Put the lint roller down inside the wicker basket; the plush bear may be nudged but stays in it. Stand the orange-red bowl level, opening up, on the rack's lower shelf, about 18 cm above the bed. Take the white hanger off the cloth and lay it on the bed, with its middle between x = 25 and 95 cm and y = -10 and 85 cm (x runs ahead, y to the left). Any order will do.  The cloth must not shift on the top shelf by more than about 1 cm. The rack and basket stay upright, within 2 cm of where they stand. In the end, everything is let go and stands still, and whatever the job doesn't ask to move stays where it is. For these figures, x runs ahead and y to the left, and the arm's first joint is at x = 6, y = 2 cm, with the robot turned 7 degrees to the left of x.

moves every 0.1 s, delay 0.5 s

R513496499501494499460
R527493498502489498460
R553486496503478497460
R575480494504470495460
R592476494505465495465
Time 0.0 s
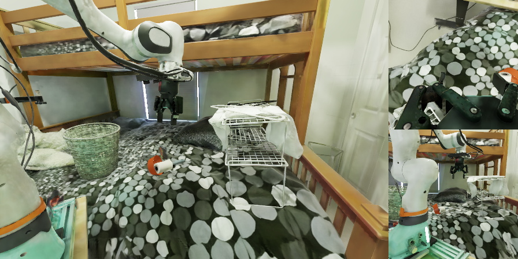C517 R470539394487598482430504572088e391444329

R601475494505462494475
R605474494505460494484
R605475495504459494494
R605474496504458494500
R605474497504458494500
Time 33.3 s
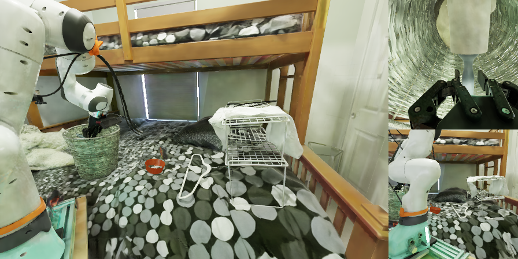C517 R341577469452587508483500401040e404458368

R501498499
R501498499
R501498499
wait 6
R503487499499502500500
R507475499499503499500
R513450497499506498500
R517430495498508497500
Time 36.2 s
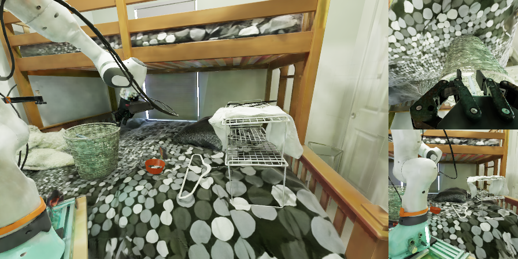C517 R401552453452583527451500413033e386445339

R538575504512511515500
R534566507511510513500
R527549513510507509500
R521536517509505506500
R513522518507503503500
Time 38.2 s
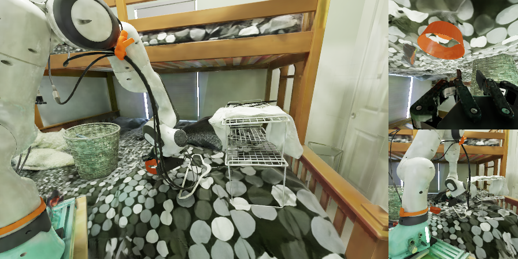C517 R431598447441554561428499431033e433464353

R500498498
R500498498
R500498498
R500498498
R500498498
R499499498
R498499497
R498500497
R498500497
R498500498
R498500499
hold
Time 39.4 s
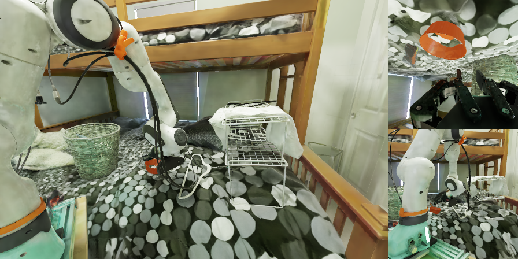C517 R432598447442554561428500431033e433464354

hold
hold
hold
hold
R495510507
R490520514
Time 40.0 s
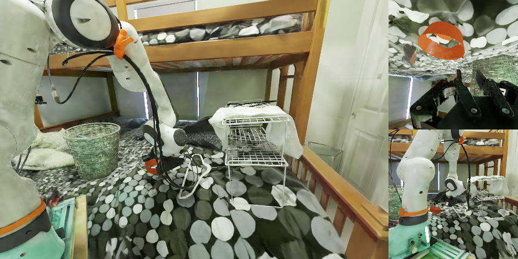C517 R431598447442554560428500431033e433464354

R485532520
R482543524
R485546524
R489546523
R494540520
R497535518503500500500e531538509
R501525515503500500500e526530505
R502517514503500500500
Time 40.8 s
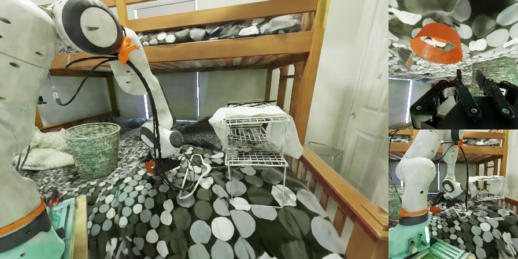C517 R426603449442556559428498431033e434467357

R504510512504500500500
R505506510504500500500
R505505509504500500466
R505505508504500500466
R504506507503500500469
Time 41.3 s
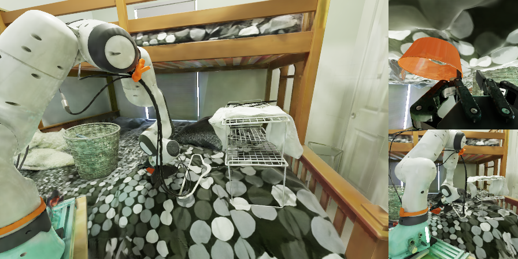C517 R422614452441556558428497431033e440475362

R502506504502500500479
R500505502501499500489
R499504500500499500495
R499503500499499500495
R499503500499500500495
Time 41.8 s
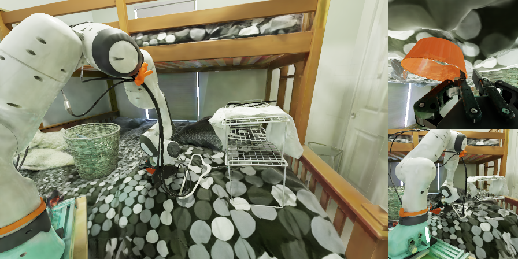C517 R423615454442555560427498431016e441477362

R499503499
R499503499
R499503499
R499503499
R499503499
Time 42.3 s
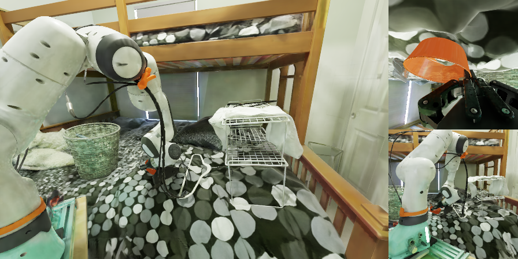C517 R423615455441554561428500431005e444478361

R499503499
R499503499
R499503499
R499503499
R499503499
R499503499
R499503499
R499490499
R499476499
R503458495
R508440490499502499495
R524435470499504498495
R535437449499506497495
R547446430499509496495
R553454419499510496495
R555460416500511496495
R553462418501511496495
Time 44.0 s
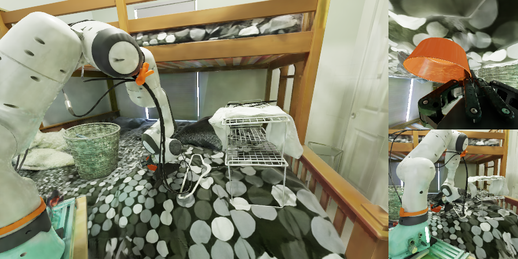C517 R426609458443553562427501432005e442475359

R552462421502510496495
R551461424502510495495
R551460427502510495495
R551460429503510495495
R550459430503510495495
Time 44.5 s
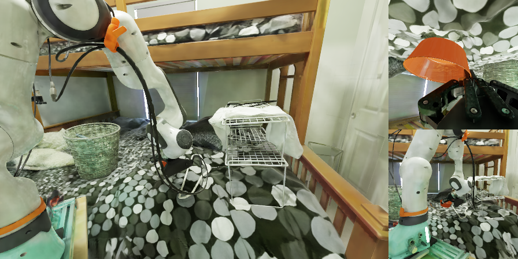C517 R449595437455556569419507442005e433461345

R551460432503510495495
R553459434504511495495
R556459437504510494495
R560459441505511495495
R563460444505511495495
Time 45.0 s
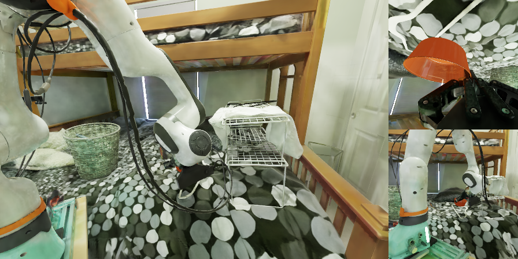C517 R474587410470558576412513455005e428455334

R571463458505511496495
R578467471505512497495
R584473490505512500495
R587478504505513502495
R581482511505512502495
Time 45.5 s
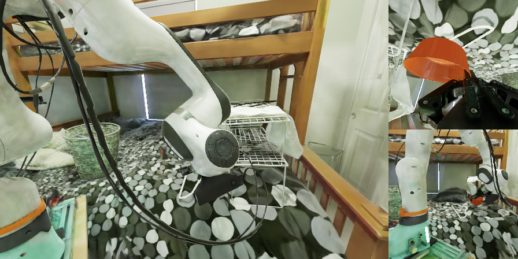C517 R499579384487558580407521469005e426454326

R575486513504512502495
R557488513504509502495
R543488513503507502495e517514498
R526487511503505501495
R515486509503504501495
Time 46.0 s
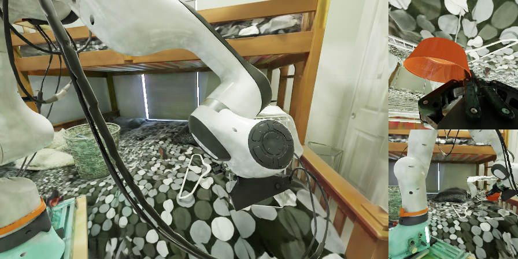C517 R527570373502557582405526485005e433458322

R507486506503503501495
R503486504502502501495
R502486504502502501495
R501486505502502501495
R500487505
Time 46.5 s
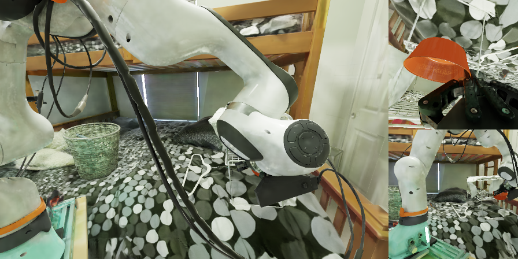C517 R545570375509555583404526493005e442465321

R499489503
R497492501
R497494500
R496496499
R495498499
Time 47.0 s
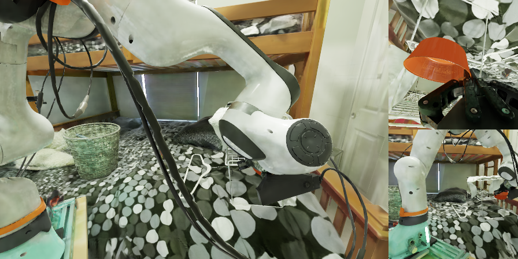C517 R547569376510555583404526495005e442465321

R494500500
R494501500
R495501500
R497500500
hold
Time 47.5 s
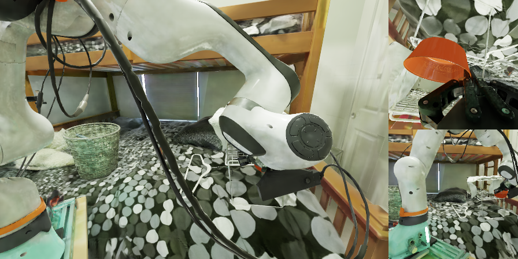C517 R548567377511554584403526496005e442464321

hold
hold
hold
hold
hold
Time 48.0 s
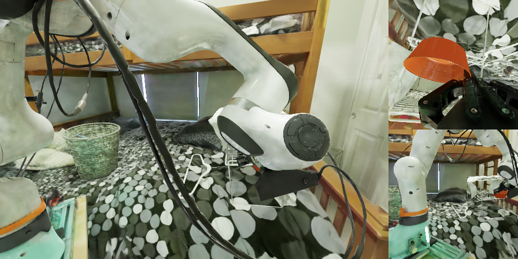C517 R546567377510554584403525496005e441464321

R503500513499500500495
R505498526498501500495
R508497546496502500495
R513496560494503501495
R516497566493503501495
R519497565493504500495
R521501559495503500495
R523505554496503500495
R524516546494503500495
R526527540493503501495
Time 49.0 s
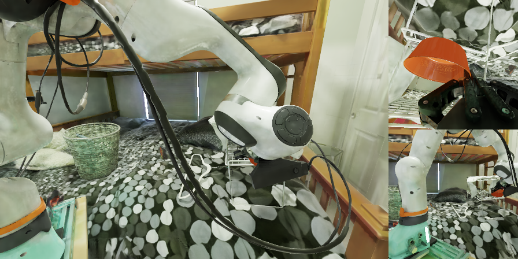C517 R546565388510555583403524495005e441464325

R524533531491502501495
R523534524491502501495
R521531516492502500495
R520527511492502500495
R518520507494502500495
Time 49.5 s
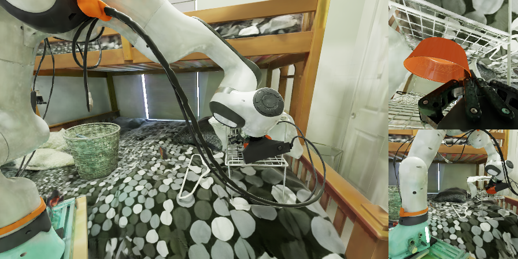C517 R548564409511559580403524496005e442465333

R517515505495502499495
R516511505496502499495
R515510504497501499495
R514509504497501499533
R513510505497501499533
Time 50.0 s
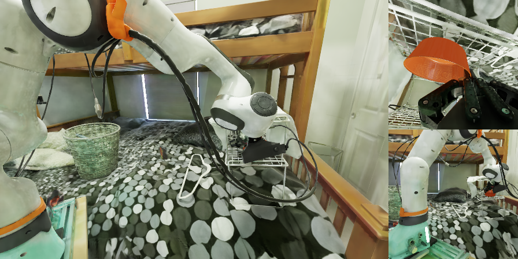C517 R550572415511565575403522495005e446470337

R512509505497501499531
R508507505498501500521
R505504503499500500512
R502501500
R501499498
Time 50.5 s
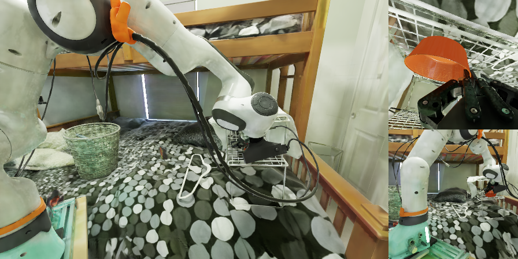C517 R552573415511567574403522495012e447471338

R499498497
R498498498
R497498499
R497498499
R497498499
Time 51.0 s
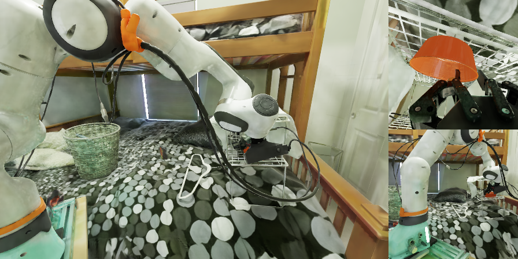C517 R555576417512568572403523495038e449474339

R497498499
R497498499
R497498499
R497498499
R497498499
R497498499
R497498499
R497498499
R497499500
R497500500
R497501500
R497501500
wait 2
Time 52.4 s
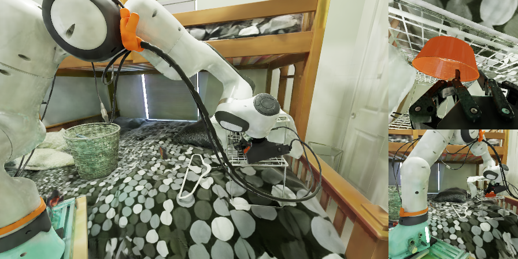C517 R555575417512568572403523495038e449474339

hold
hold
hold
R500492493
R498484486
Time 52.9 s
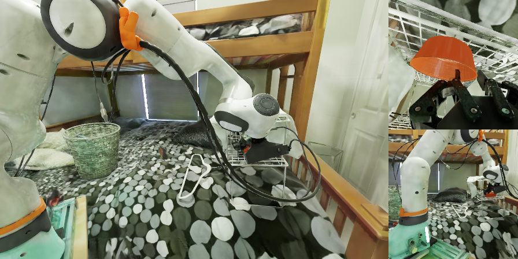C517 R554575417512568572403522495038e449473339

R496476476
R493470468
R490466455
R487465446
R486468445
R486471449
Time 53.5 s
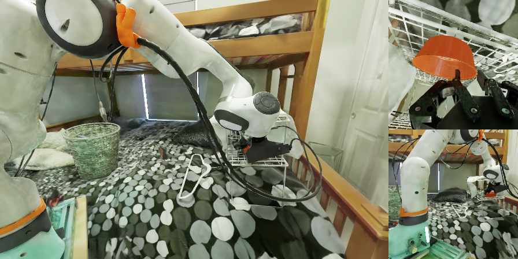C517 R554573415512568572403522495038e448472338

R488479462
R490485475
R494493488
R496498495
R499500499
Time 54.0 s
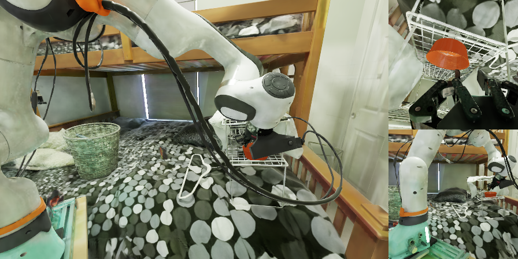C517 R552561398512568572402522496038e441464332

hold
hold
R502499500
R502499500
R502498500
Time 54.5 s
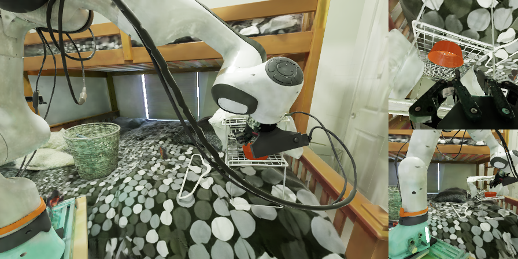C517 R549556390512568572402521496038e435459329

R502498501
R502498502
R502499502
R503499502
R503500501
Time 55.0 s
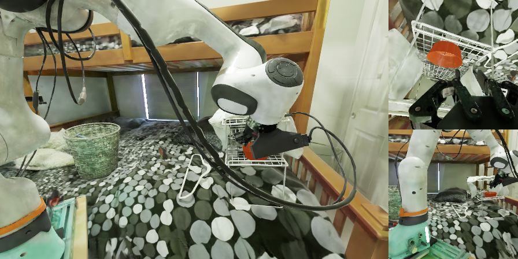C517 R549557389512568572403522495038e435459329

R503500501
R503500500
R503500501
R502500501
R502501501
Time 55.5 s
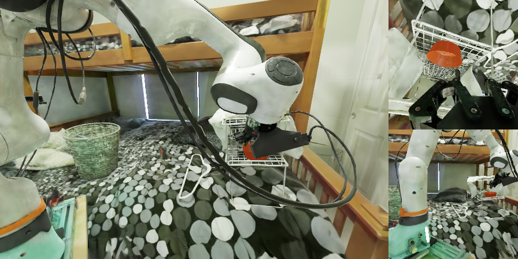C517 R549556390512569572403522494038e435459329

R501501501
R501501501
R501501501
R501501501
R501501501
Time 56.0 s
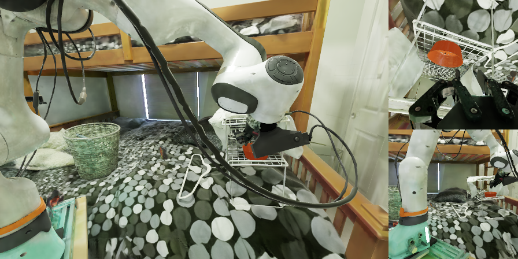C517 R549556389512569572403523494038e435459329

hold
hold
hold
hold
hold
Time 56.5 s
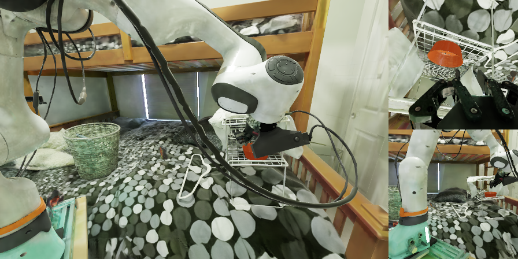C517 R549556390512569572403523495038e435459329

hold
hold
hold
hold
hold
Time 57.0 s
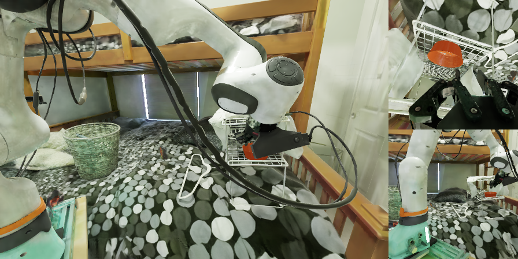C517 R549556390512568572403523495038e435459329

done
